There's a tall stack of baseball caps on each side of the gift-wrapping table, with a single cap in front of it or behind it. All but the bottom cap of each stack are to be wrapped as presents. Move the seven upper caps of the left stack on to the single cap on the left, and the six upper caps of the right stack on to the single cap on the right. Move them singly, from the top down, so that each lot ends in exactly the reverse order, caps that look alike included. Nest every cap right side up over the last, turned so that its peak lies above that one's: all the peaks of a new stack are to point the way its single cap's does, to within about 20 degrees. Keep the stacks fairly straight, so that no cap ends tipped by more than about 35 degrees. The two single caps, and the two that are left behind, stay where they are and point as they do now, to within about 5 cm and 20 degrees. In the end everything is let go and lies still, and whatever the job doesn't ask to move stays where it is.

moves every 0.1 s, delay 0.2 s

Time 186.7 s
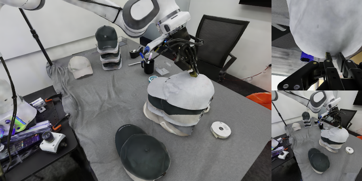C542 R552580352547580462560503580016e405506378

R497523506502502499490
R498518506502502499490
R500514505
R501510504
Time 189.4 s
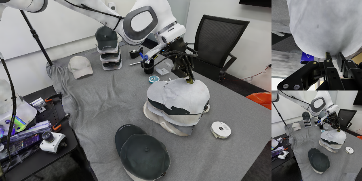C542 R552587354547580463561501579026e406508379

R493485504500501500534
R486471507500501500525
R465464494500503501516
R444462479501505502507
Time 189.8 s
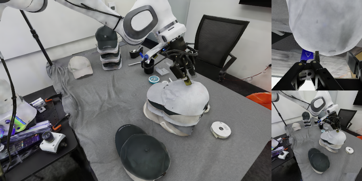C542 R552584355548579463561500579062e405506379

R426477460502508504500
R415492447503509505500
R413508441504509506500
R415517441505509505500
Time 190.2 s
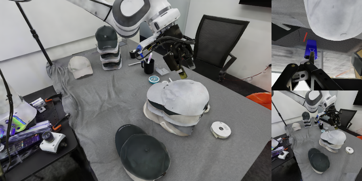C542 R541573345546578458565502576069e397497377

R421528444505508504500
R426535446505508503500
R436549452505508502500
R445559456505508501500
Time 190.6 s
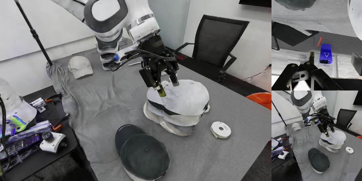C542 R521578324538581454572505569069e388488371

R458570463505508501500
R469577465503508501500
R482577471502507501500
R492575477502506500500
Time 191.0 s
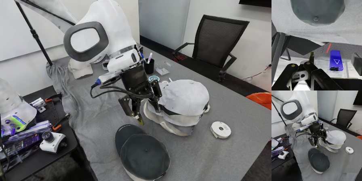C542 R507596311532583455577505564069e389488369

R500563483501505499500
R504552487501504498500
R506537489500503498500
R508526491500502498500
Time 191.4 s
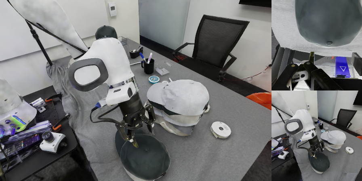C542 R503617306529584455579506561069e399496370

R507514492500502498500
R506506493500502498500
R504501494501502498500
R503499494501502498500
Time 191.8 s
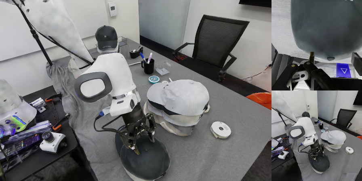C542 R504624305529584454579506561069e404501370

R502499495501503498500
R502499495501502498500
R502499496
R501500497
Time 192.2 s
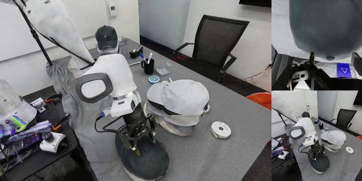C542 R505624305529584454580505560069e404502370

R500500498
R500501499
hold
hold
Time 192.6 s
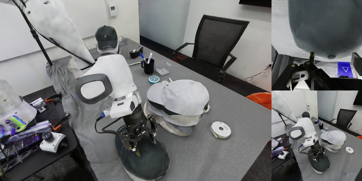C542 R505624304530584455580504559069e404502370

hold
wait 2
R500499500500500500460
R500499500500500500460
R500499500500500500460
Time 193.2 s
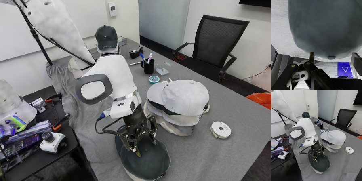C542 R505624304530584454580504560067e404502370

R499499500500500500460
R499500500500500500460
R499500500500500500463
R499500500500500500472
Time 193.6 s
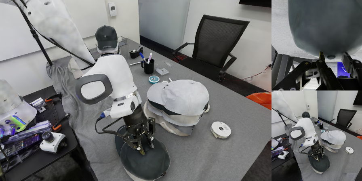C542 R505624304530584454580504560028e404502370

R499500500500500500483
R499500500500500500484
R499500500500500500484
R499500500500500500484
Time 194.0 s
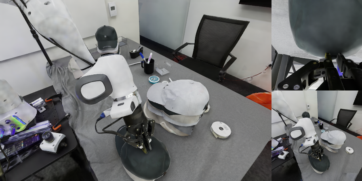C542 R505624304530584454580504560017e404501370

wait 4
R499486500
R499473500
R499450500
R498430503
R496415507
R495406510502501503490
R497404514502501503490
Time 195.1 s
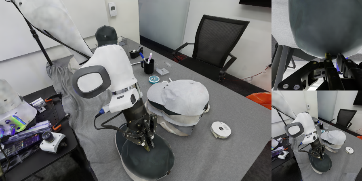C542 R508609302532582453580503560017e398496369

R499403516502500503490
R506406520501498502490
R512409524499496502490
R523417531498493501490
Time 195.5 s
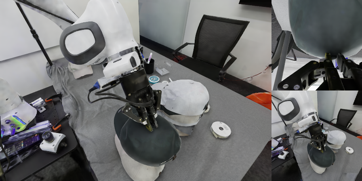C542 R510582306532583455580502561017e386486366

R531424537497492501490
R542441546496491500490
R551456554496491500490
R559475559497491500490
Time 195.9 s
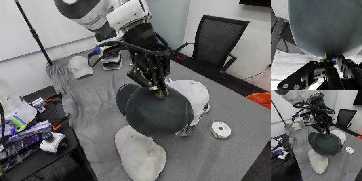C542 R519559316538582457574501568017e381483365

R565489560496492501490
R568501556495493501490
R569509553494493500490
R562519546495494500490
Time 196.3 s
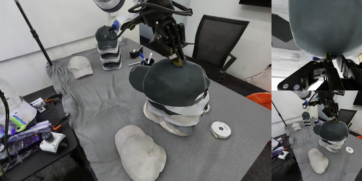C542 R535552336545581462565500576017e387488370

R554526539495496501490
R538534525496498501490
R524538514497500501490
R513538506
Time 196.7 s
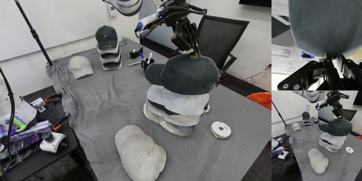C542 R549559350548579462560502580017e398498376

R508535504
R504529504
R500527506
R497524507502502499490
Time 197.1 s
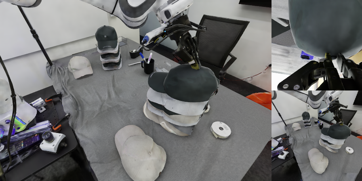C542 R552571351547579461559505581017e403504379

R496521508502502499490
R495518509502502499490
R495516509502502498490
R496511508501502498490
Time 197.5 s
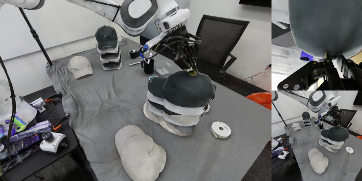C542 R551577351547579461559505581017e404505380

R497507507
R498503506
R499501505
R499501504
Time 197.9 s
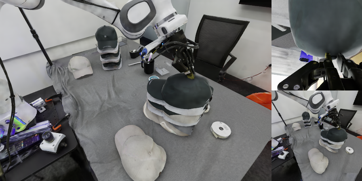C542 R550580352547579462558504581017e404505380

R499501503
hold
hold
hold
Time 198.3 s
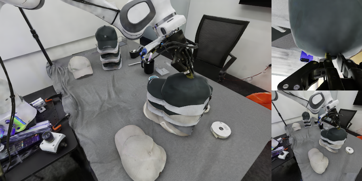C542 R550580354547579462560503580017e404505380

R500499498
hold
hold
hold
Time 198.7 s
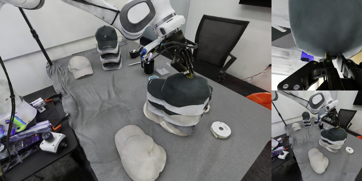C542 R550580353547579461560503580017e404505381

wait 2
R500499501500500501540
R500499501500500501540
R500498501500500501540
R500497500500500501540
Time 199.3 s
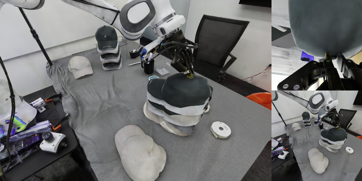C542 R550580353547579461560503580026e404505381

R498485502500500501534
R495473504500500501525
R487455507500500501516
R477442510501501502507
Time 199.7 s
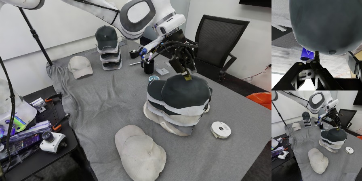C542 R551578354549578461560503580063e402504381

R457440512501501503500
R440444514502501503500
R421461515502501504500
R408477515504501505500
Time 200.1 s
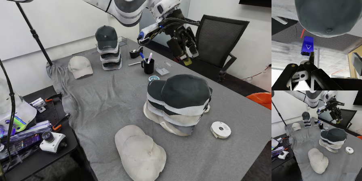C542 R546559356550576459560503580070e394496380

R407490515505500505500
R412497514505500505500
R428500512506499505500
R443501510506499504500
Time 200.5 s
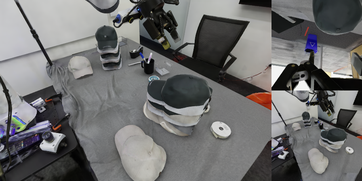C542 R525550359550575457561505579070e378483374

R462500506505500503500
R475499502504500502500
R485499500502501502500
R490498500
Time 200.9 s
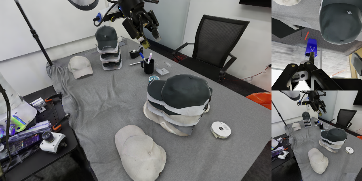C542 R513551361549578461560503580070e368477364

R492498500
R493497500
R495496500
R497496499
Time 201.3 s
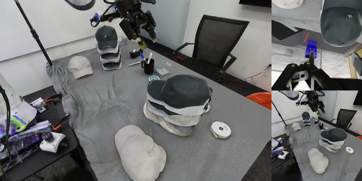C542 R511551361548578461560503580070e366476362

R498497499
hold
hold
hold
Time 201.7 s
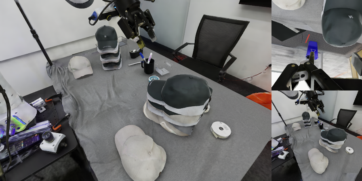C542 R510550361547579461561503579070e366476361

hold
hold
hold
hold
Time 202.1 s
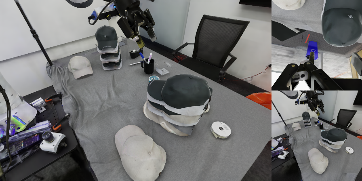C542 R510550361547579461561503579070e366476360

hold
hold
hold
hold
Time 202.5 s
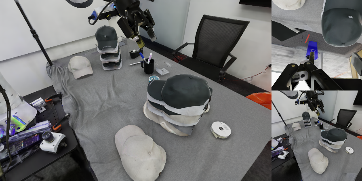C542 R510550361547579461561503580070e366476360

hold
hold
hold
hold
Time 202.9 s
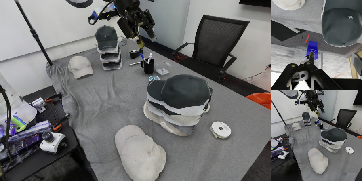C542 R510550361547579461561503580070e366476360

done
